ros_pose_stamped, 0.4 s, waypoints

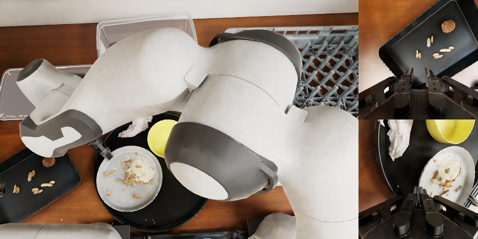R 254 224 61, -32 -30 -90, -66 -61 44, 4. L 155 497 115, 0 0 -100, -5 -100 0, 23. Camera 24 28 889, 37 -2 -93, -5 -100 0
right_pose: {position: {x: 0.2539, y: 0.2241, z: 0.0611}, orientation: {x: 0.893, y: -0.390, z: -0.092, w: 0.206}}
right_gripper: {position: 0.0036}
left_pose: {position: {x: 0.1548, y: 0.4972, z: 0.1148}, orientation: {x: 1.000, y: -0.025, z: -0.002, w: 0.001}}
left_gripper: {position: 0.0234}

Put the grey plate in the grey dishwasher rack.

right_pose: {position: {x: 0.2524, y: 0.2231, z: 0.0987}, orientation: {x: 0.893, y: -0.390, z: -0.091, w: 0.206}}
right_gripper: {position: 0.0000}
left_pose: {position: {x: 0.1545, y: 0.4971, z: 0.1151}, orientation: {x: 1.000, y: -0.024, z: 0.000, w: 0.001}}
left_gripper: {position: 0.0231}
